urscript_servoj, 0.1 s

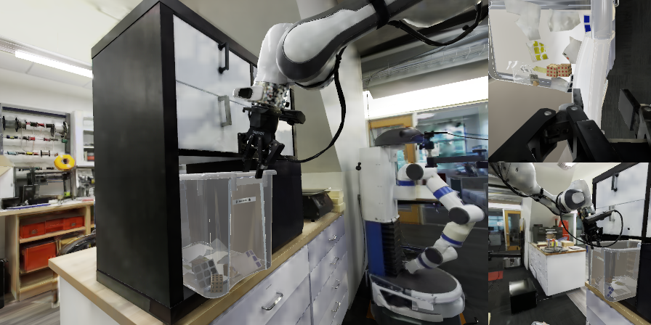R joints 1 7 4 -102 -6 129 -75, 684 45 333, 34 -4 -94, -93 13 -34, 41. Camera 376 521 337, 57 -82 4, -82 -57 -5
servoj([0.0201, 0.1294, 0.0705, -1.7790, -0.1030, 2.2521, -1.3013])
rq_move(137)

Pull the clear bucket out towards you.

servoj([0.0195, 0.1297, 0.0693, -1.8097, -0.1141, 2.3082, -1.2932])
rq_move(151)
